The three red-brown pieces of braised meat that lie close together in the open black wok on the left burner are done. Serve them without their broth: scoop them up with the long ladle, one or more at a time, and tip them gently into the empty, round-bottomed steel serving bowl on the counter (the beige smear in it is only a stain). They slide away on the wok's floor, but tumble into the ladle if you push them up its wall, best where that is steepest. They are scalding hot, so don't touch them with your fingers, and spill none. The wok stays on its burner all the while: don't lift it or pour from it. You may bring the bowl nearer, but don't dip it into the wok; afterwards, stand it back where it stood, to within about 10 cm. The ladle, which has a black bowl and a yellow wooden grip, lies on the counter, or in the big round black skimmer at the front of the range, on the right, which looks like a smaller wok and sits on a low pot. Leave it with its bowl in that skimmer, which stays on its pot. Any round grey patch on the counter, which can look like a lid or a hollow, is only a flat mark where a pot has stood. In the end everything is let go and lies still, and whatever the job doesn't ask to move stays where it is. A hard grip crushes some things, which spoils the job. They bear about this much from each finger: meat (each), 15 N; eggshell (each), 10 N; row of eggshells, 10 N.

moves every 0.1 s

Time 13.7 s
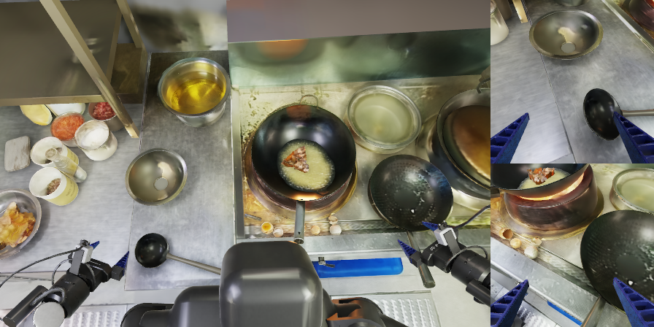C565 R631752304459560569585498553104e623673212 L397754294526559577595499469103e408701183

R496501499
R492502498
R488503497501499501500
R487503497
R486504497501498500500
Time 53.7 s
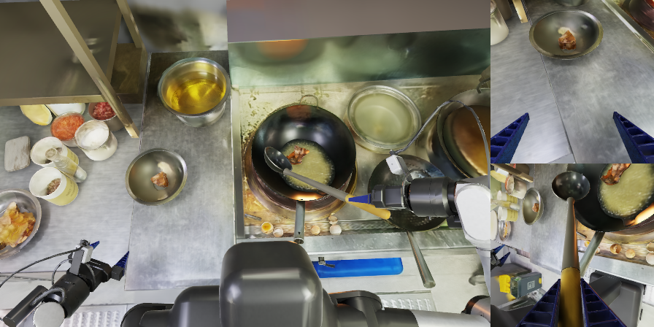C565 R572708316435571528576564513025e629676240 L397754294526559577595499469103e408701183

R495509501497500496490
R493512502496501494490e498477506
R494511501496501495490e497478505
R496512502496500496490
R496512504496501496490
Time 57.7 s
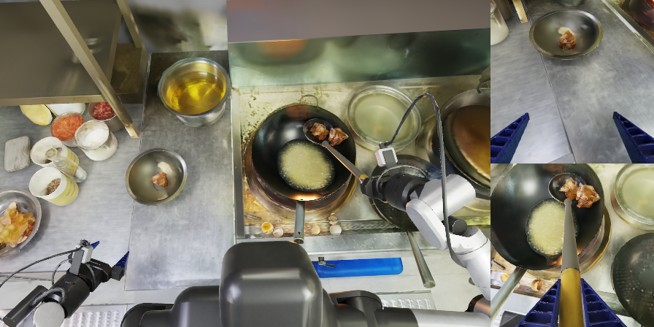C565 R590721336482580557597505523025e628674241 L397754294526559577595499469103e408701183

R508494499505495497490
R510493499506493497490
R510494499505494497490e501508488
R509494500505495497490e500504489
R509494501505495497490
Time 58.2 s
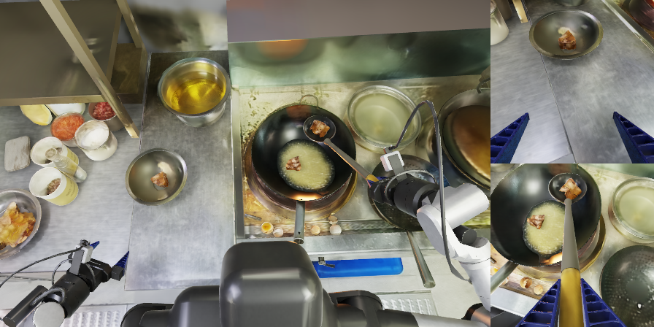C565 R594719335480577561594498534025e629678236 L397754294526559577595499469103e408701183

R508494501504495498490
R508494501504496499490
R507495501504497499490
R506495500503497498490
R505497500502498498490e500497495
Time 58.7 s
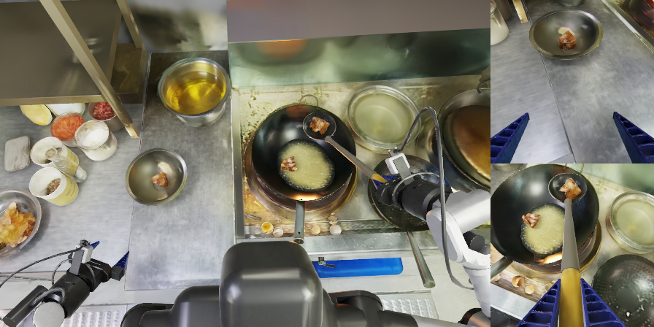C565 R597717335478574564591492541025e628682233 L397754294526559577595499469103e408701183

R510494502504495498490e500500492
R514490503507491496490
R513490504506494497490
R508493502504496499490
R504496502
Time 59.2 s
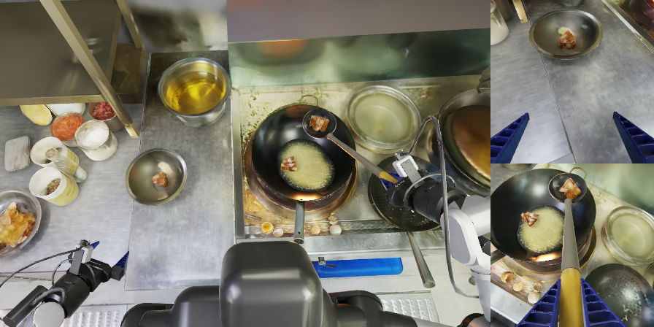C565 R602714336474570566585484551025e628684231 L397754294526559577595499469103e408701183

R502497501
R500498501
hold
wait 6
R499500501e500501501
R497502502500500501490e500503502
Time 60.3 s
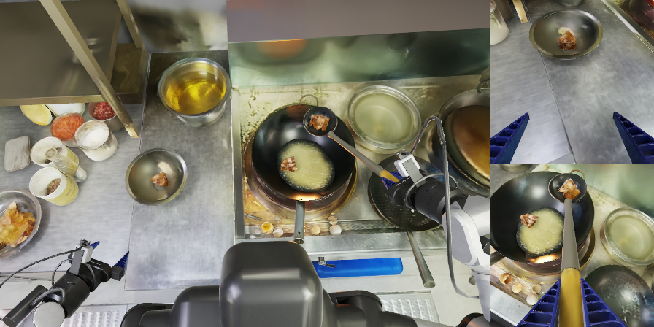C565 R602713336474570567585484550025e628685231 L397754294526559577595499469103e408701183

R493506504500500503490e500508505
R489508507500499505490e499512508
R484510511500498507490e499516512
R479511513500497508490e498518516
R473513515500496508490e496520519
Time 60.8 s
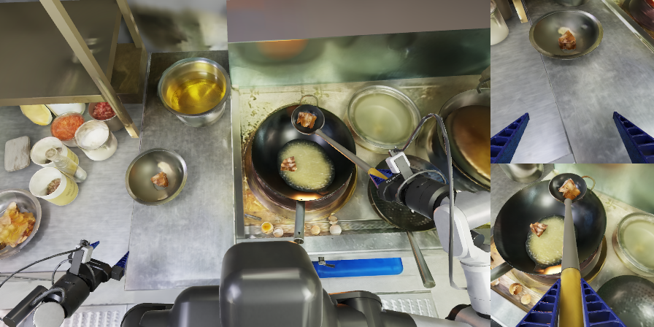C565 R594718341464566566584493553025e627692237 L397754294526559577595499469103e408701183

R465513517500495509490e495522524
R458513518499494509490e492522528
R449512518499492509490e490521533
R442511518499490508490e488519537
R435509516499488507490e485516540
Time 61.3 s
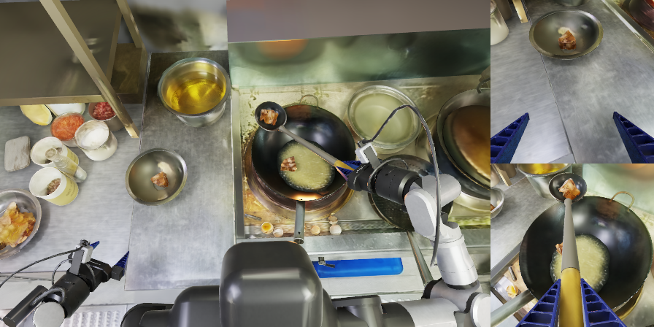C565 R570725351446560559576505564025e623702252 L397754294526559577595499469103e408701183

R429507513499486505490e482512543
R425506509499485503490e479508544
R424504505500485501490e476503545
R424502500501484499490e474499544
R426502495501483497490e473494543
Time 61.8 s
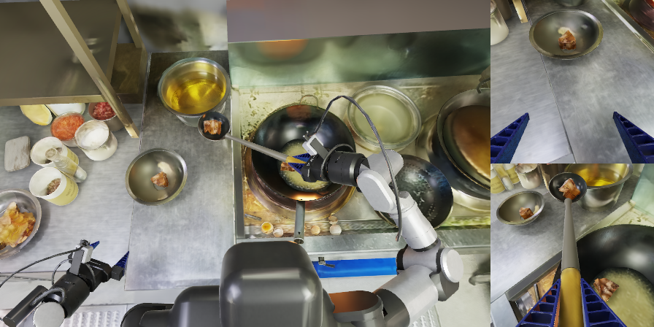C565 R536727355432559544559507581025e614705273 L397754294526559577595499469103e408701183

R430502492502484495490e471489541
R437503490503485494490e471486537
R444504487503486493490e472483533
R452505487504487491490e473481529
R460505489504488491490e474481525
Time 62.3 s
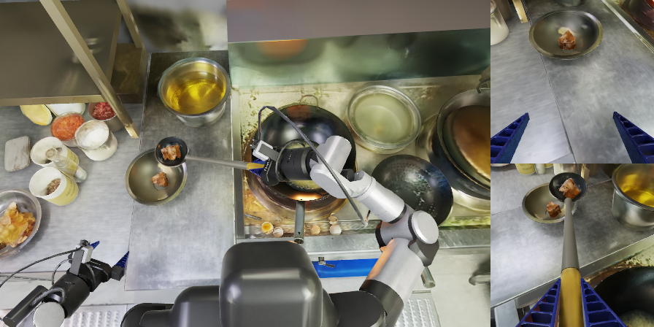C565 R503729350430566527534497594025e599697292 L397754294526559577595499469103e408701183

R468505490504490491490e477482520
R476506492505492492490e481483515
R482505494504494493490e485486511
R488504496503496495490e488490508
R494502499502498497490e493494505
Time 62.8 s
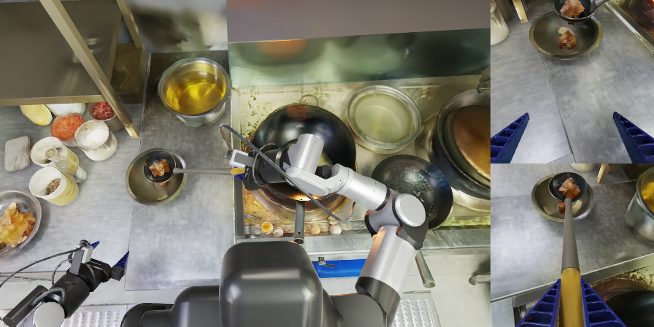C565 R492731347435573524522488597025e591691299 L397754294526559577595499469103e408701183

R498502500e497497502
hold
hold
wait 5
R499501500497501500490
R497502500495502501490
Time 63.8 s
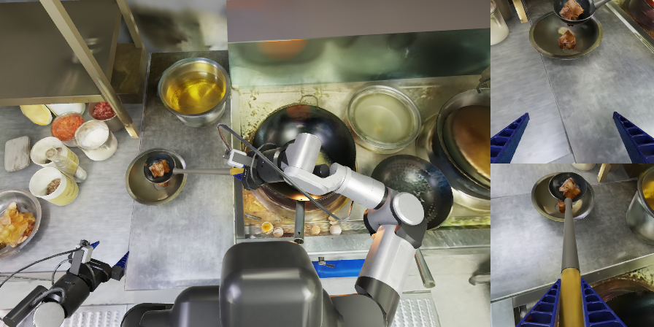C565 R492731347436573523522489597025e590690300 L397754294526559577595499469103e408701183

R493504500489504501490
R490506500485506502490
R488506501483507502490
R489507501482508502490
R488506502482508503490
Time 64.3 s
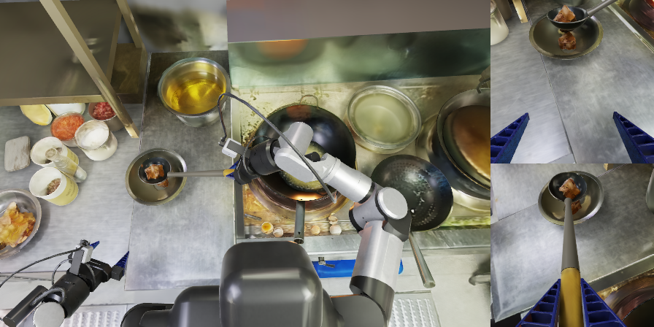C565 R486734347434574510533517593025e581692303 L397754294526559577595499469103e408701183

R489507502482508503490
R489506501482508503490
R490505501482508503490
R491505500481508503490
R492505499481508504490e486498503
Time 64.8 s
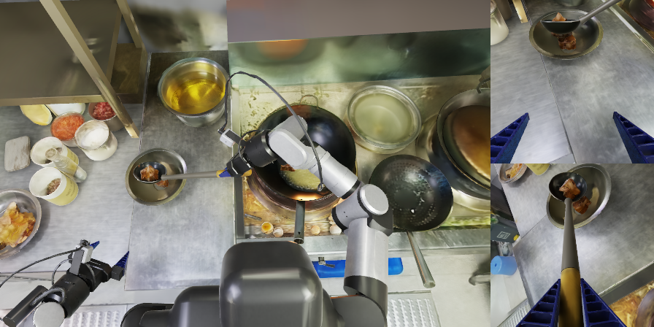C565 R480738348429570496543548576025e571694305 L397754294526559577595499469103e408701183

R492504498482508504490e488498502
R493505500483508504490
R492505498482508504490
R492505498481508504490
R495504497482508505490
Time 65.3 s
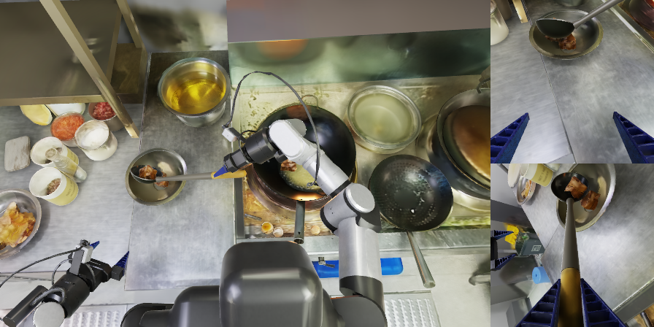C565 R476740348422561487548572551025e564695306 L397754294526559577595499469103e408701183

R496502497482508506490
R498501496482508506490
R498501494482507506490
R499500494482507506490
R498500494481508506490e501507498
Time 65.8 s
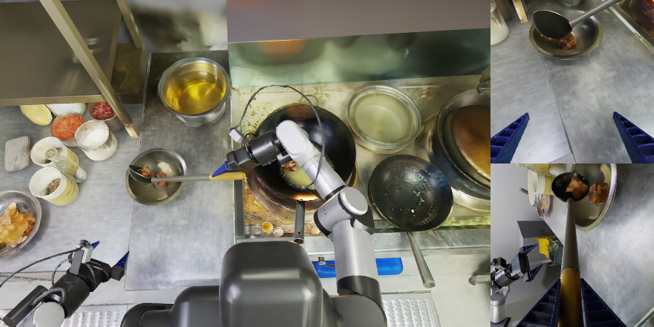C565 R474740346414547482544588519025e562700305 L397754294526559577595499469103e408701183

R498499494482508507490e504508498
R500501495483507506490
R501501495482507506490
R500498494482507506490
R499498494484507506490
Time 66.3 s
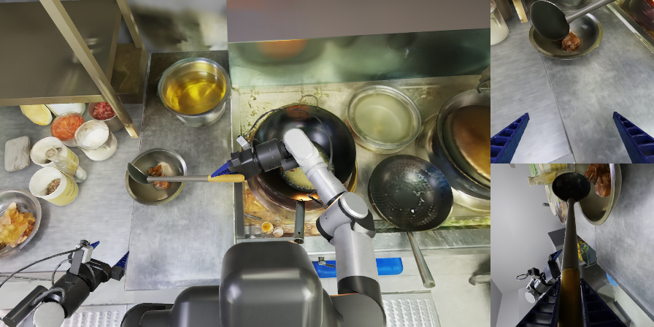C565 R473740345407532484534593485025e564705303 L397754294526559577595499469103e408701183

R499497494485506506490
R500495494489504505490
R500495495492502503490
R500487496496501504490
R500482496498500504490
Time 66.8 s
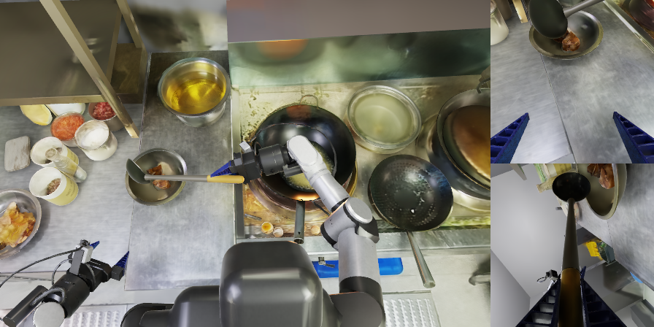C565 R473737344404523487526591469025e568709301 L397754294526559577595499469103e408701183

R502474497501499505490
R502471496502498505490
R502476497502499504490
R501484497501499503490
R501491497
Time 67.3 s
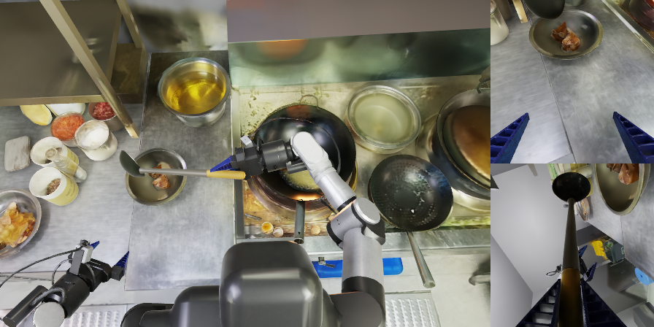C565 R474728344403519487522594472025e572708301 L397754294526559577595499469103e408701183

R501496496e502496502
R500497496e502496502
R500499497
R500498497
R500498497
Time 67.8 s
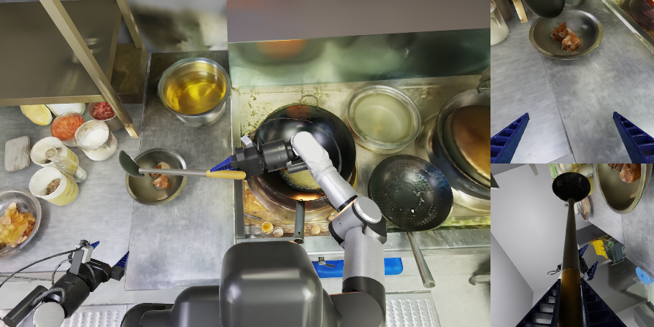C565 R474727344403518487522594472025e573707301 L397754294526559577595499469103e408701183

R500499497
R500499498
hold
hold
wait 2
R502499500e501500500
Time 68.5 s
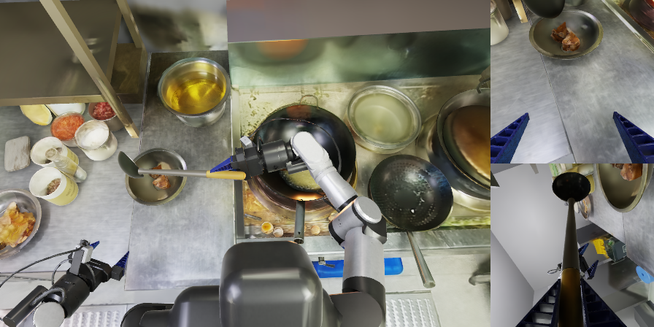C565 R474727343403518486521594472025e573707301 L397754294526559577595499469103e408701183

R506497501500501502490e504503498
R513494502500502504490e510507495
R520491503500503505490e516510491
R528488504500504507490e521513488
R535485505500506508490e526515484
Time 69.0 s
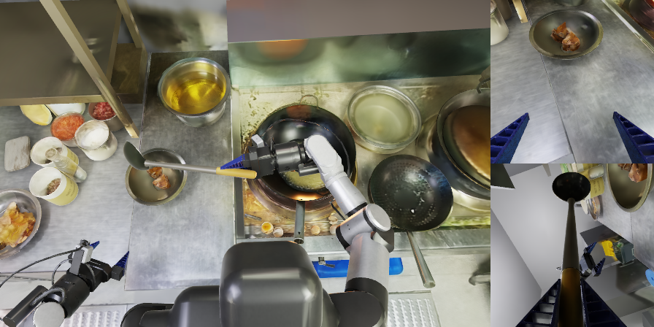C565 R484722345401509491511595471025e580712296 L397754294526559577595499469103e408701183

R544485506501507508490e531516479
R551484506503509507490e533516475
R558485504505510506490e536515470
R563485501506511504490e537513465
R567486497508511501490e538510461
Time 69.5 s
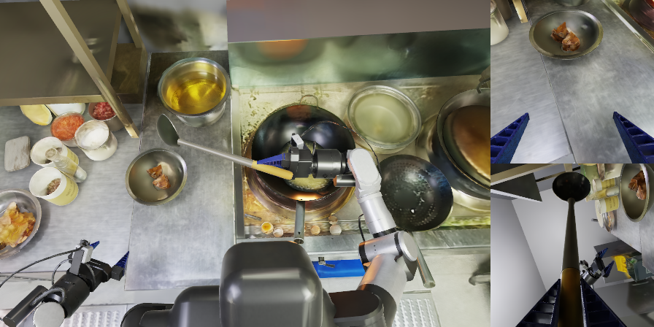C565 R512715345400500508498598479025e597718281 L397754294526559577595499469103e408701183

R569487492509512498490e538506458
R568489487510512494490e537501455
R565491481511511491490e535496454
R560491477511510488490e532491454
R553494473511509484490e529486454
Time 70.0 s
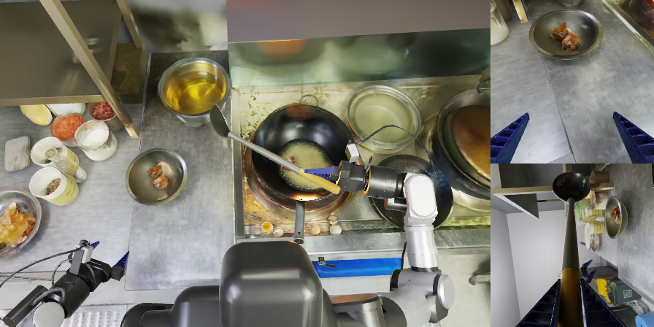C565 R545710336405511528511599496025e614717258 L397754294526559577595499469103e408701183

R545495471510507482490e526482456
R538497470509506480490e522479459
R531499470508504479490e518476463
R525501471507502479490e515475467
R519503474506501479490e512474472
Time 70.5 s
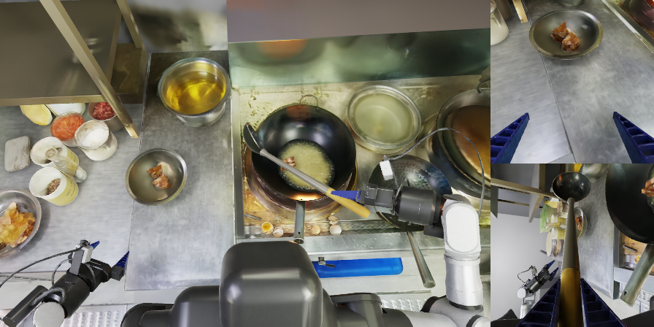C565 R561709320416540537545589507025e623706239 L397754294526559577595499469103e408701183

R515504476505501480490e510475475
R512504479504500482490e507477480
R509505482503499484490e505480485
R507505486502499487490e504483489
R505504490501499490490e502487492
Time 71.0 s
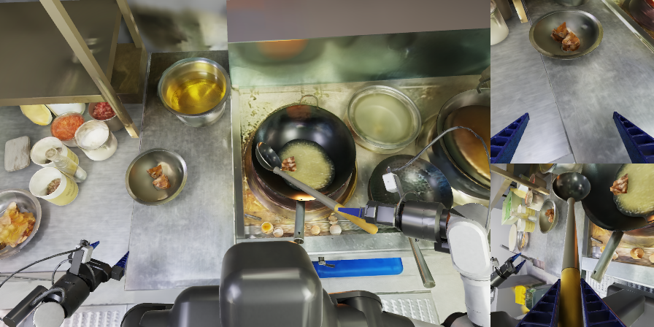C565 R565710310428559538567574512025e626696230 L397754294526559577595499469103e408701183

R503503496501500494490e501493496
R502501500e500498498
R501501502
R501500502
R501500502
R501500502
R501500502
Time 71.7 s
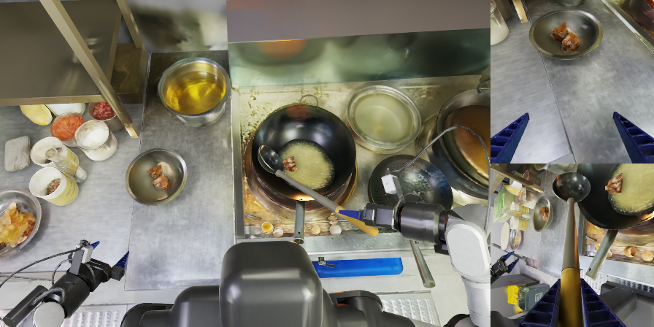C565 R566711309432562538570570513025e627693230 L397754294526559577595499469103e408701183

hold
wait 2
R500502501499500499490
R500504502498500498490
R499509503496499496490e504475502
R498512505496499494490e505467506
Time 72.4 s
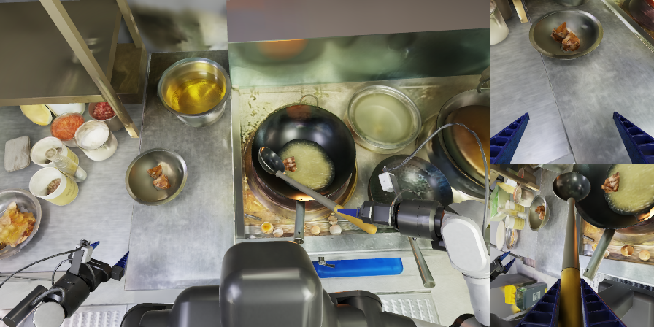C565 R565713310434566536573567511025e627689231 L397754294526559577595499469103e408701183

R499510502496499495490
R500509503497499496490
R501511506497500496490
R501513508496500495490
R501507505497499497490e500481507
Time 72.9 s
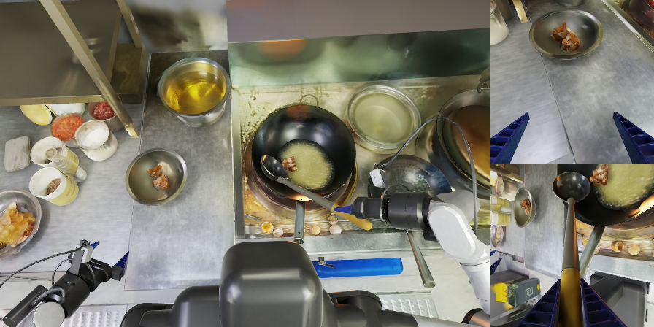C565 R565719313439573531578562508025e629680235 L397754294526559577595499469103e408701183

R503506505499499498490e500484504
R506509507499500498490
R508511508498501498490
R507510507
R508508508
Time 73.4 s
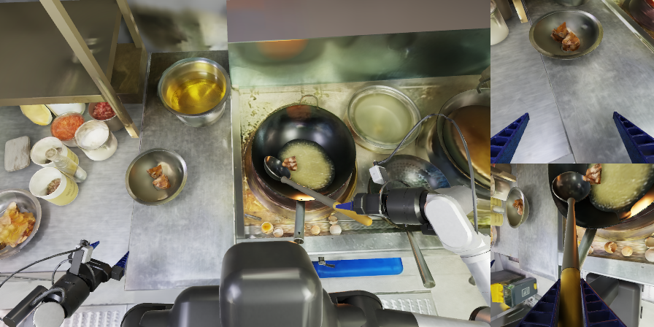C565 R568723316441575529579560506025e629675237 L397754294526559577595499469103e408701183

R510507509
R510506510499500499490
R510506510
R508504507
R508503508
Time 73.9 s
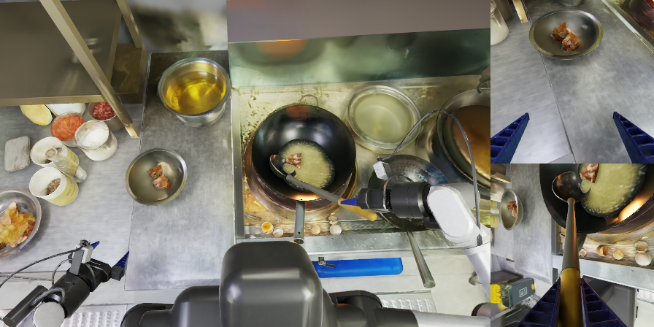C565 R573726320441576529580560506025e628672240 L397754294526559577595499469103e408701183

R509502509500501500490
R511502511
R511502510e498488508
R508501508499500499490e498489507
R510501508
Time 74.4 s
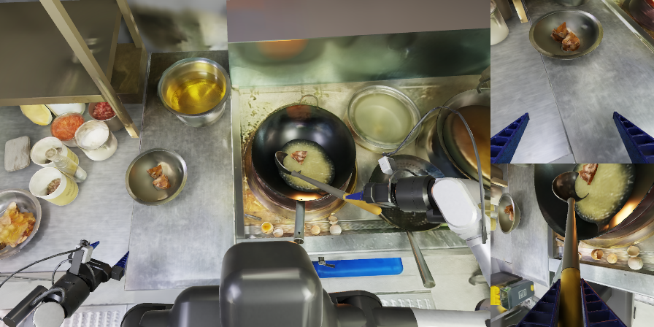C565 R578727324442576529580559505025e628668243 L397754294526559577595499469103e408701183

R510499509
R512499510500501499490
R511499510
R508498508
R509497508500501498490
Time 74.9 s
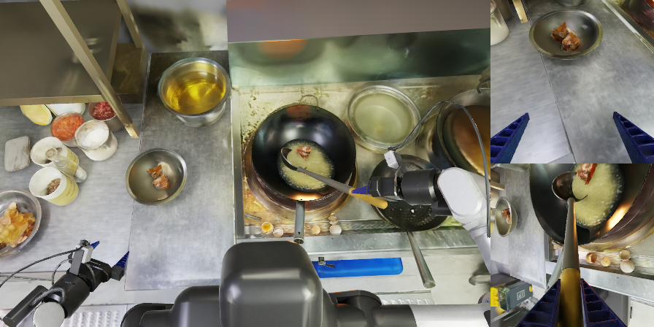C565 R583727328444577529581558504025e626664247 L397754294526559577595499469103e408701183

R510497509
R510496510500500498490
R511496511
R508496507
R509496506502501497490
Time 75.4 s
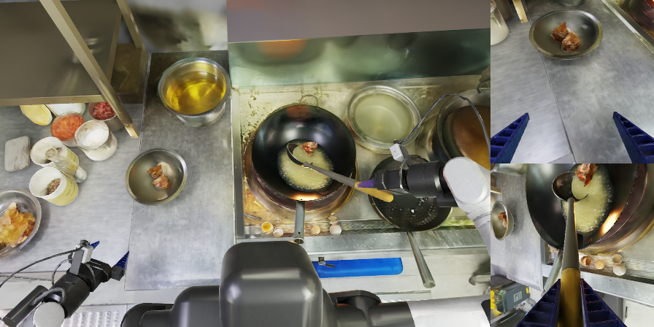C565 R587725332446579530583555503025e624659251 L397754294526559577595499469103e408701183

R510495507503500495490
R508492509504499495490
R509491507507499492490
R509491505509499489490
R504492501512497488490
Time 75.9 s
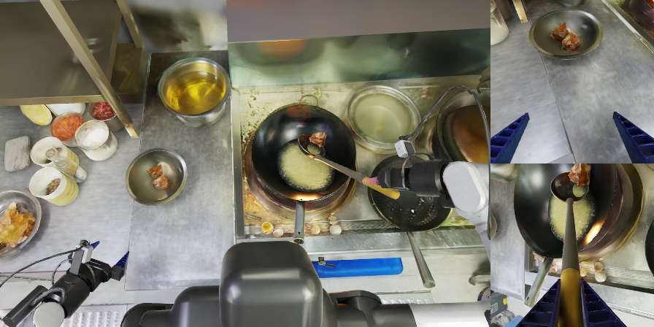C565 R593723335458583538591541509025e626664247 L397754294526559577595499469103e408701183

R504495499513496487490
R502497496514496487490
R501499495513496487490
R500500494512496488490e502514481
R501500495511496488490
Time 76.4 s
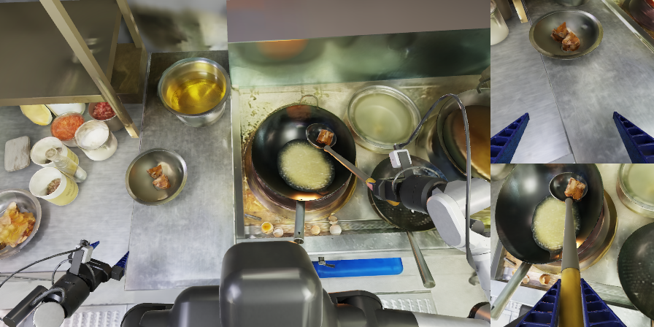C565 R595722333475580554596516521025e629675237 L397754294526559577595499469103e408701183

R500499497508497491490
R499499498505498494490
R500497500504498497490
R502496501503498498490
R505493502505494497490
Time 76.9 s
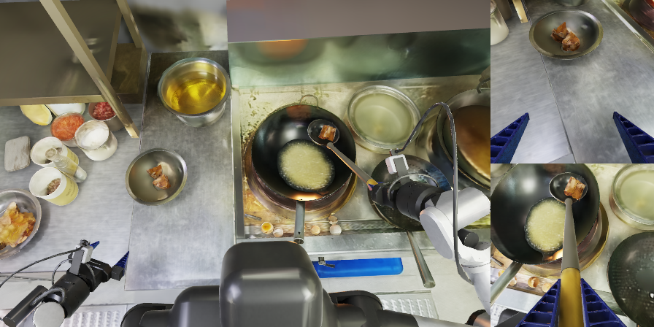C565 R595721333479578560596505527025e628678233 L397754294526559577595499469103e408701183

R508490502506491495490
R511487504508489494490
R513484507510487493490
R512484507509488494490
R511485507508490494490
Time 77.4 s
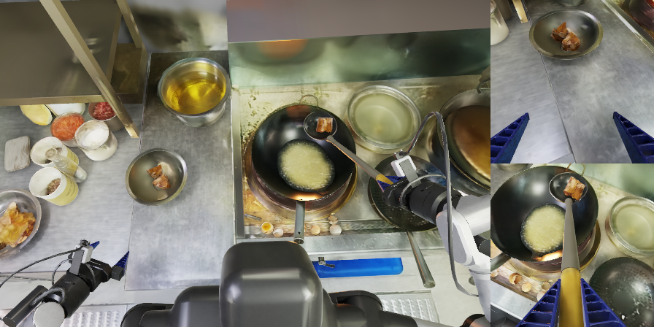C565 R600715335475572565588489547025e628682231 L397754294526559577595499469103e408701183

R507489506506494496490e500497498
R505492505503496498490e500495498
R503496503
R502498501
hold
